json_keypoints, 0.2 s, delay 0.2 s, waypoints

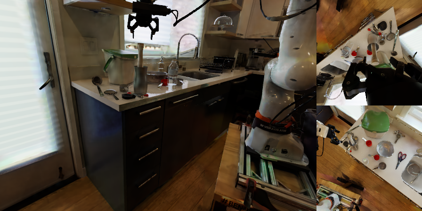R 630 38 305, 28 -33 -90, 76 65 0, 84. Camera 139 747 270, 44 -83 -35, -87 -49 6
{"arm": {"points": [596.4, 78.0, 413.0, 590.7, 4.2, 305.0, 670.1, 72.0, 305.0]}}

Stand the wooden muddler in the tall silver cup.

{"done": true}
